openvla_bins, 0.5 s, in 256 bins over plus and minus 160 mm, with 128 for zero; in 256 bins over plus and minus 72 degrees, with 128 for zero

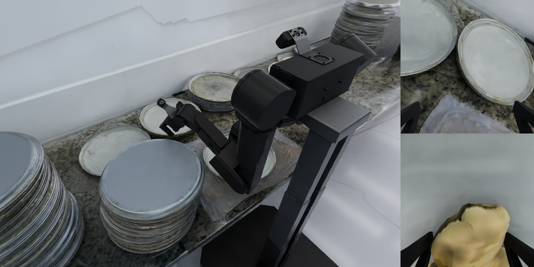R 164 120 1193, -6 79 61, -60 -52 61, 75. L -130 -55 1089, -46 10 88, 53 -77 36, 99. Camera 892, 0 -75 -66

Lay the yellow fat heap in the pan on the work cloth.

128 129 129 129 128 128 245 128 128 128 128 128 128 253
